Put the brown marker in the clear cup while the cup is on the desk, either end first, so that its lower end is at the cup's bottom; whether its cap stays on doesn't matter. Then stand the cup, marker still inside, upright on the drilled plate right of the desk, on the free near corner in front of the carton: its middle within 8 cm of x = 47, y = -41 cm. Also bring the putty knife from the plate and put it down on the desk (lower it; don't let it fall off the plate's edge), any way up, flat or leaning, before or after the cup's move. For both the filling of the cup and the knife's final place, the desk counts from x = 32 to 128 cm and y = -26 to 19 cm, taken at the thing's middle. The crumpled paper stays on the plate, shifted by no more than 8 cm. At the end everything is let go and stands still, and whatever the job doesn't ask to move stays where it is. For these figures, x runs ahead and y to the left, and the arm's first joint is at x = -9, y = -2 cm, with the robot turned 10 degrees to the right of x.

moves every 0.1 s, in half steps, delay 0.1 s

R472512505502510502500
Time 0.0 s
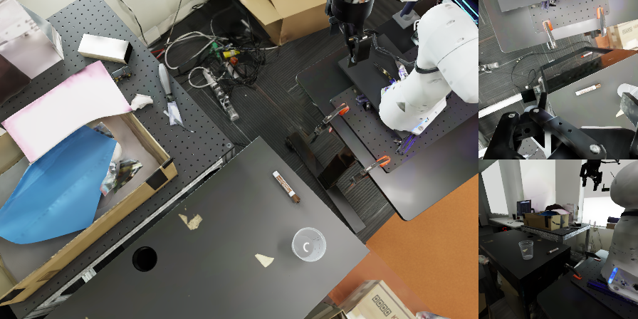C573 R557676365512599489531485406088e666616393

R447526512504520501500
R445528512504520501500
R432536519504526501494
R421538523507530503494
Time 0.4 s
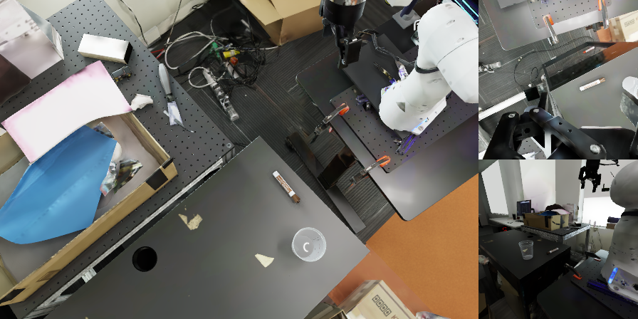C573 R551679366511599488524486404087e663614391

R409540525507534503495
R425532522507528503500
R421530523506528501500
R415530524509532502500
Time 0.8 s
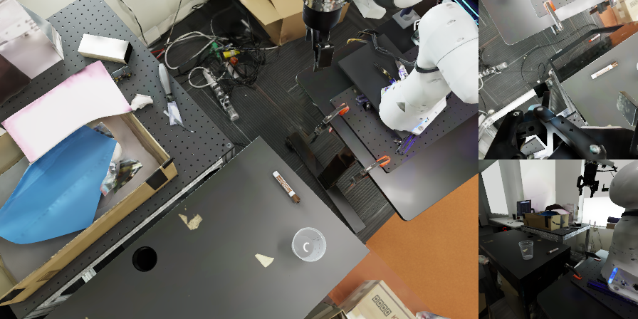C573 R541686368508599489511488401082e655610388

R405530526509534502500
R419524523507530503500
R415528524506530501493
R411530525507532503493
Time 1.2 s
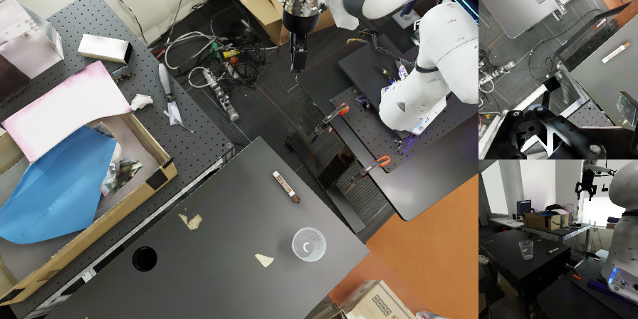C573 R531691371505600491497492400081e646607385

R403532524507534503494
R418526519504528501500
R416528518504530501500
R410530519505532503500
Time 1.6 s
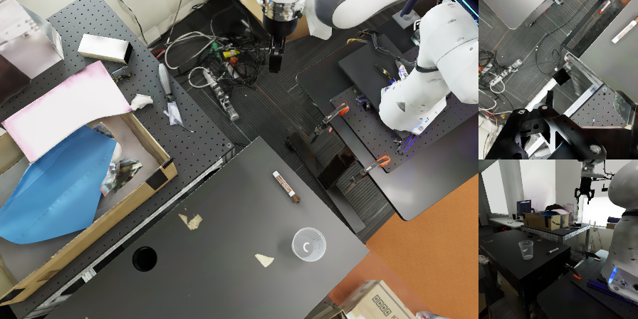C573 R520696374502600494484495402075e636605381

R402532520505536503500
R416526518502530502500
R414530518502530502493
R408530519505532503493
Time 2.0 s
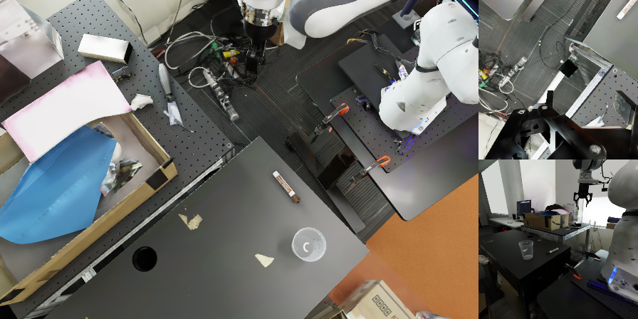C573 R509701376500600496470497405074e626604378

R400534521505536503495
R415528516505530503500
R412530517505530503500
R408532519505532503500
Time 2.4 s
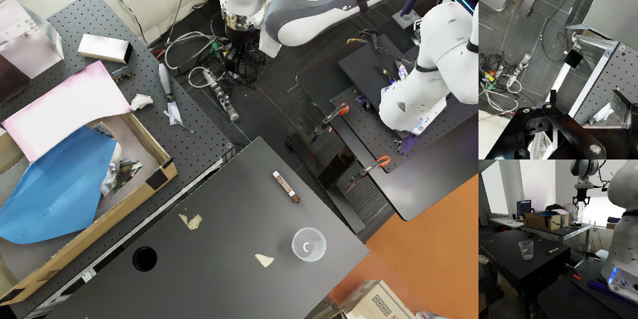C573 R499706379498600500457499410068e615606374

R400534521503536504500
R414528518503530504500
R410532521503530504493
R406534520505532503493
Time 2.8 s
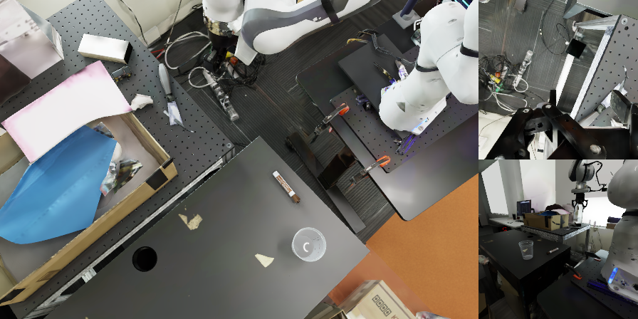C573 R488712381497600502444500417067e604608371

R398536521505534505494
R412530519505528503500
R408532519505530503500
R404534520503532504500
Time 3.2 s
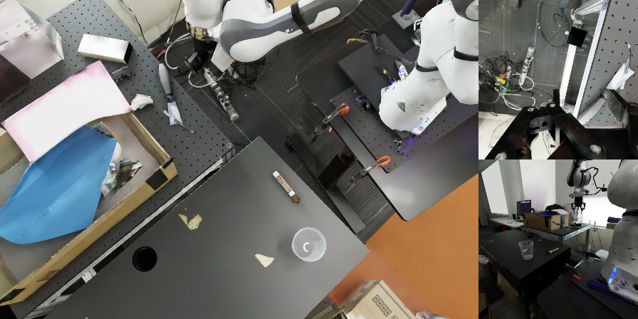C573 R478717383496600505433501425061e593613369

R396536522505534505500
R410530519503528506500
R410536519505530505492
R406540520505532505492
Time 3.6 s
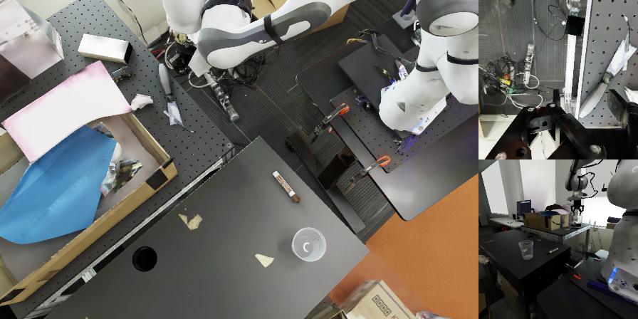C573 R467722386496600508424502435060e583619366

R400544521505534505494
R414536518503528506500
R416544518505530503500
R416550518505532503500
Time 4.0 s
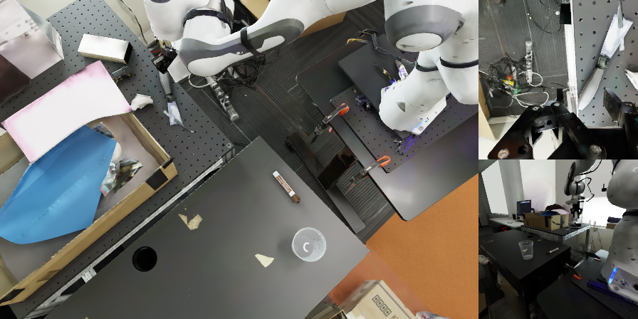C573 R457729388495599511415502447054e573627364

R416552518505532503500
R425548514505528503500
R439546511502526502493
R453540509502522502493
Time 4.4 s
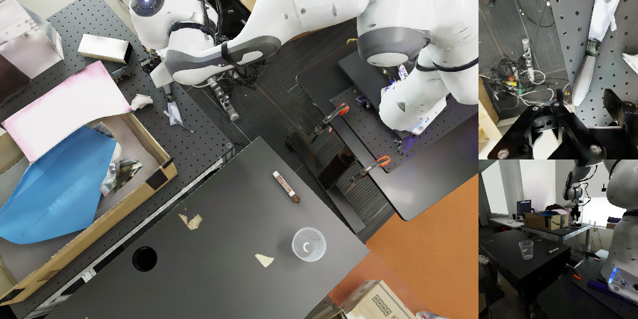C573 R447737390494599515409501459053e565636363

R463532507500520500495
R471524506500518500500
R474518505500516500500
R478514504500514500500
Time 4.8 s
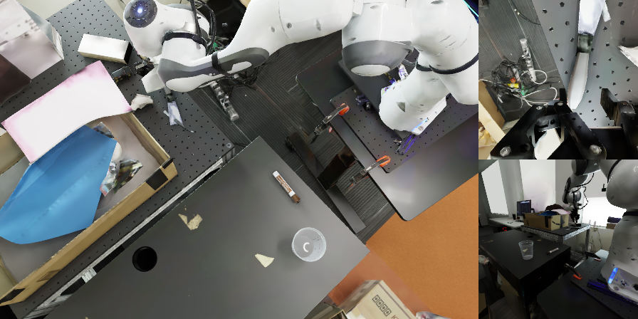C573 R443743391494598516406500466047e561642363

R482512503500512498500
R484512503500512498500
R484512503500512498500
R486510503500510498500
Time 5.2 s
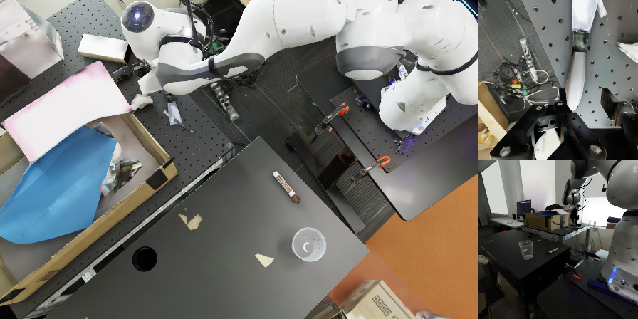C573 R442745391495598517405500469047e559646363

R488506500498508498500
R492500500498506498500
R494496501
R494494501
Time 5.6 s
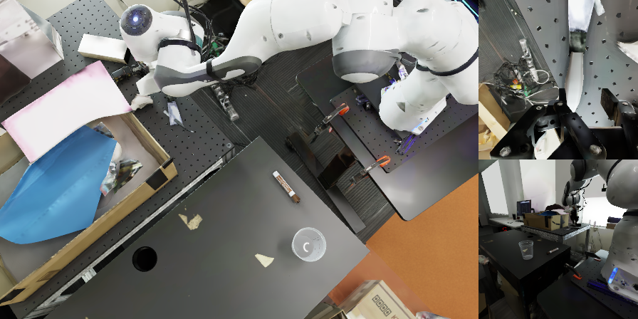C573 R441747392495598518404500471047e558647363

R496494501
R496494501
R496498501
hold
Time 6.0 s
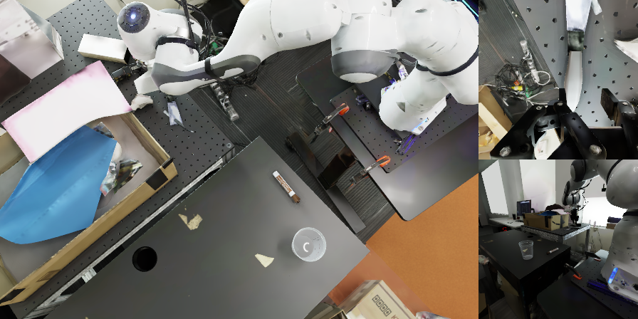C573 R441746392496598517404500472047e558648363

hold
hold
hold
hold
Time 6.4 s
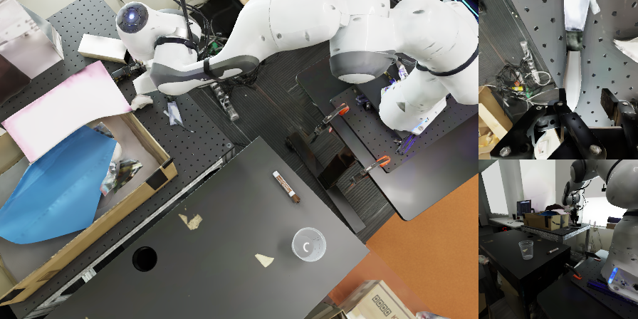C573 R440746392496598517404501473047e557649363

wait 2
R507524507
R515550514500496500500
R513566516
R507572515
R500562510499496504500
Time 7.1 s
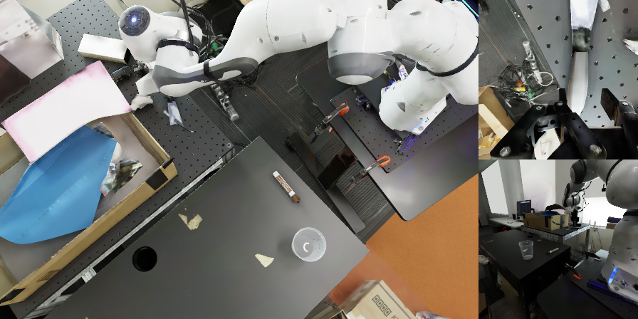C573 R442753394498598518404502474047e557651363

R497548505499494504500
R496530501499494504500
R496518499499494504500
R495508497497494505500
